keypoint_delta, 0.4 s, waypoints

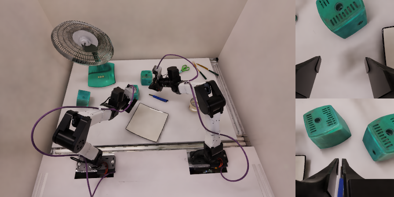R 18 870 663, -88 36 30, 35 8 93, 5. L -145 883 557, 25 61 76, 82 28 -49, 81. Camera 964, 0 84 55, 100 0 0

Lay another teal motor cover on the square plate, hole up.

R486538505490470491484472483 L541524485492410577453438514
